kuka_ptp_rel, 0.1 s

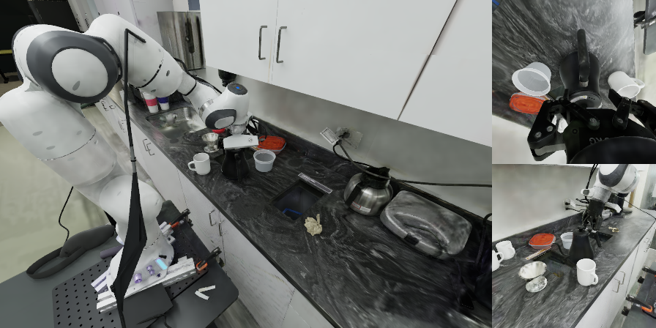R joints 18 -13 -11 -145 24 142 -71, 476 109 152, 15 31 -94, -87 49 2, 88. Camera 3 -516 661, 53 60 -60, 75 -66 1

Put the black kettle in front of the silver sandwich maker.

PTP_REL {A1 0.04, A2 0.15, A3 0.05, A4 0.15, A5 0.05, A6 0.01, A7 0.04}
